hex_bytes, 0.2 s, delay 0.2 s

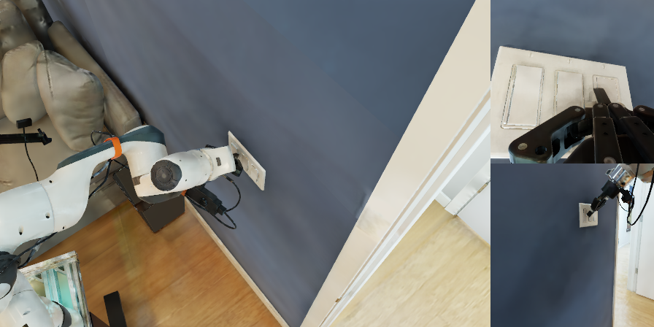R -30 1112 663, 42 71 56, -80 0 60, 0. Camera 1515, 0 87 50, 100 0 0

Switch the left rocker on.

7D385B81C800800800FF2
